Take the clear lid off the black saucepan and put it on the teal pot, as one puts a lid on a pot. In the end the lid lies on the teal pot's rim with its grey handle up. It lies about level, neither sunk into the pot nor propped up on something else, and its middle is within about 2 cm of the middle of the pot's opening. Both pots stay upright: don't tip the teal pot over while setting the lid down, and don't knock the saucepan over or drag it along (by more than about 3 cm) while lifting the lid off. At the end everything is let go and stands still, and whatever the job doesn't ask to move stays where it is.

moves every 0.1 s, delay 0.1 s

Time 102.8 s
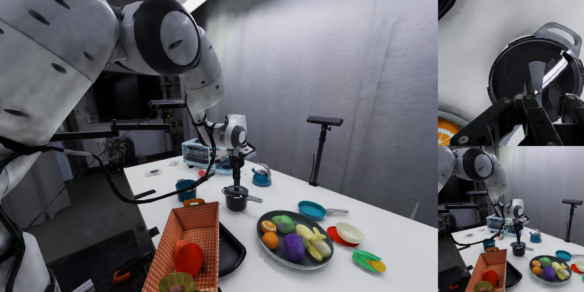C515 R514599422500600500508500600018e462469336

R497501498500500501488
R498501498500500501488
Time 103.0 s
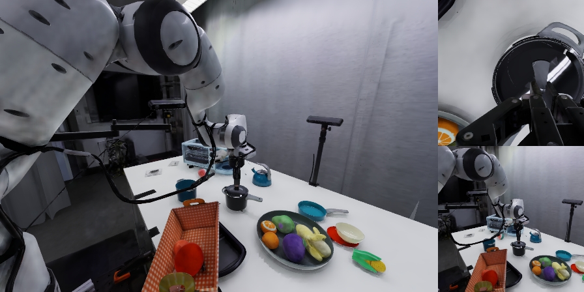C515 R514599422500600500508500600012e462469336

R498501498500500501488
R498501498
R498501498
R498501498
R498501498
R497492497
R496483496
R494466496
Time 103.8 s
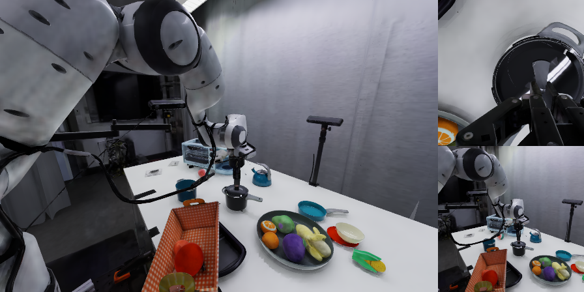C515 R514599422500600500508500600012e462469336

R493450497
R481434504
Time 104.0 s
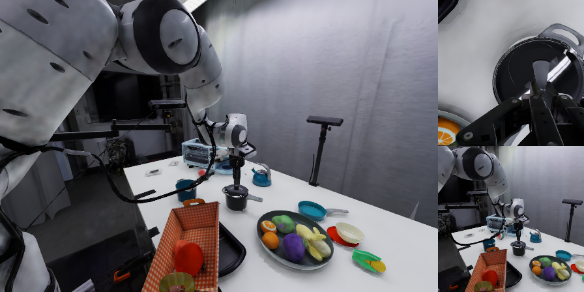C515 R514597422499600500508500600012e462468335

R469425509
R457439512
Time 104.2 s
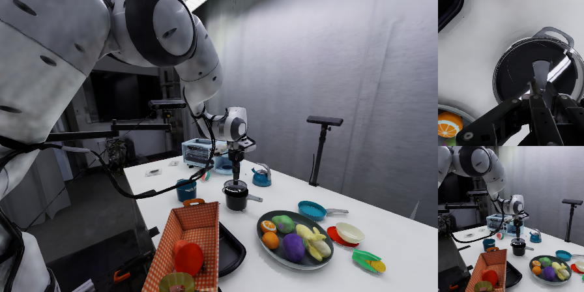C515 R512589423499600500508500600012e459465334

R451456512
R450473511
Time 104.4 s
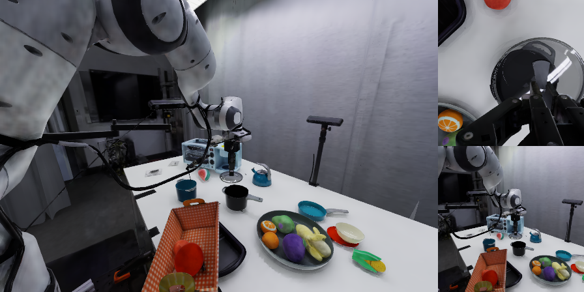C515 R505578427498600501506499600012e455460332

R462485506499503498490
R463490507499503498490
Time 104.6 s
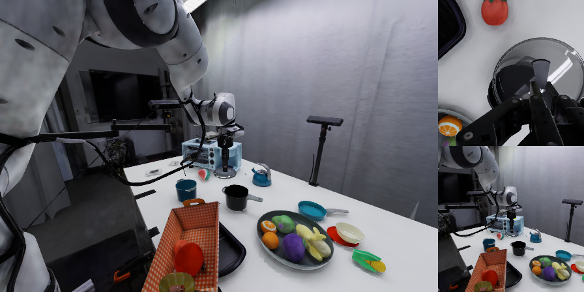C515 R499577429498600500506500600012e452459333

R463490509500503498490
R458490512500503498490
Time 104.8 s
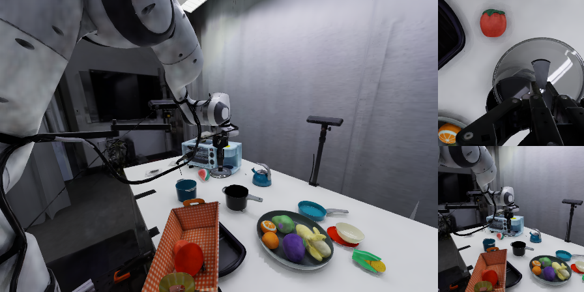C515 R494577431498600500506501600012e451458333

R466488510500503498490
R465488511501503498490
